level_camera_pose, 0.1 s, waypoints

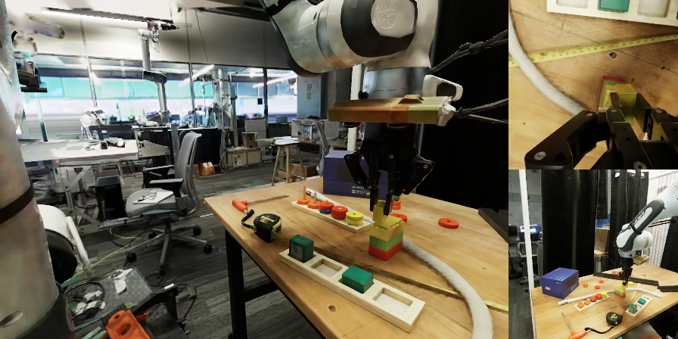R 213 159 407, -3 100 1, -73 -2 69, 16. Camera 261, -1 21 98, 100 3 0
R553540352497600501427498569016

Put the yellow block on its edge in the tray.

R539538345499600500426500567000
